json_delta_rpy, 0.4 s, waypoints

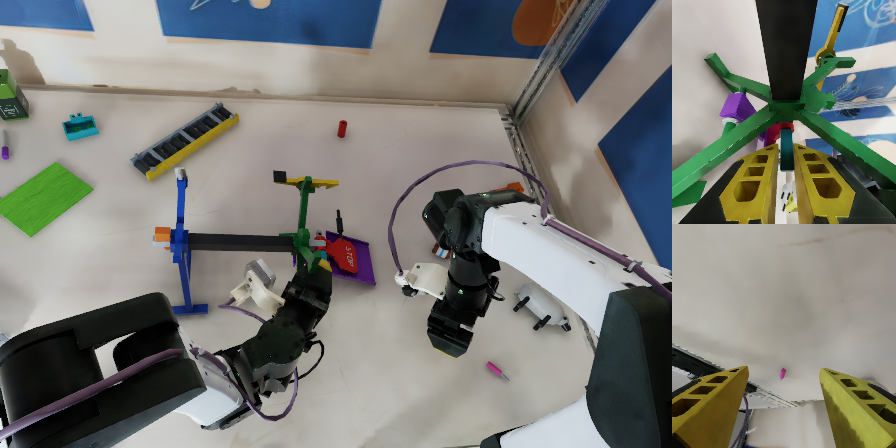R 212 -296 50, -23 -19 -95, 79 -60 -8, 70. L 307 -77 82, 90 -43 -8, 0 -18 98, 12. Camera -1 -2 699, 53 -14 -84, -8 -99 12

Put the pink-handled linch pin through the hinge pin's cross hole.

{"right": {"position": {"x": -26.6, "y": -33.6, "z": 7.4}, "rotation": {"roll": -10.4, "pitch": 3.1, "yaw": -5.7}}, "left": {"position": {"x": 0.0, "y": 0.0, "z": 0.2}, "grip": 0.00}}
